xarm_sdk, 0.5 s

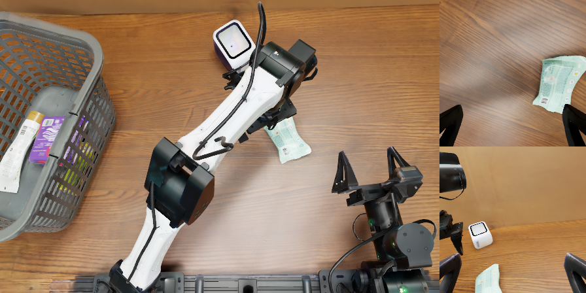R 242 -226 213, 99 12 3, 12 -98 -16, 101. L 343 -18 141, 5 12 -99, 48 -87 -8, 96. Camera 19 47 907, 34 2 -94, -1 -100 -3
right.set_servo_cartesian([241.5, -225.5, 213.2, -80.5, -80.9, -92.4])
right.set_gripper_position(846)
left.set_servo_cartesian([342.8, -17.5, 141.4, -175.4, -5.6, 28.5])
left.set_gripper_position(802)

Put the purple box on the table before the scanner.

right.set_servo_cartesian([241.5, -225.5, 213.3, -80.1, -80.9, -92.8])
left.set_servo_cartesian([346.9, 71.9, 215.9, -181.3, -9.4, 37.3])
left.set_gripper_position(850)
